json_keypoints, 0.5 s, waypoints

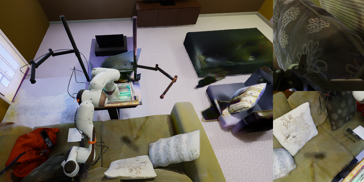R 714 -284 327, -4 -25 -97, 100 -1 -4, 88. Camera 905 190 1648, -58 5 -81, 9 100 0
{"arm": {"points": [718.5, -254.5, 443.3, 659.7, -283.7, 329.2, 767.8, -284.5, 325.0]}}

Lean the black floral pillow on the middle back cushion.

{"arm": {"points": [648.5, -254.4, 480.4, 572.2, -287.2, 378.3, 677.8, -281.8, 355.1]}}
